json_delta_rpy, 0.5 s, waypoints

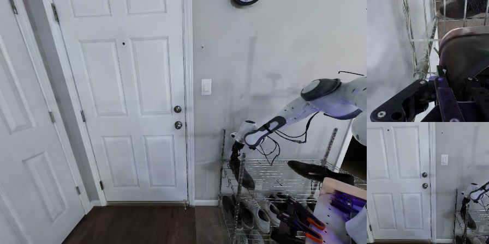R 618 -290 -96, 29 7 -95, -71 69 -16, 17. Camera 144 553 473, 79 -55 -27, -58 -81 -4

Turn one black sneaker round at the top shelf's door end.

{"arm": {"position": {"x": -0.3, "y": 1.5, "z": -3.0}, "rotation": {"roll": 0.1, "pitch": -0.2, "yaw": -0.3}, "grip": 0.00}}
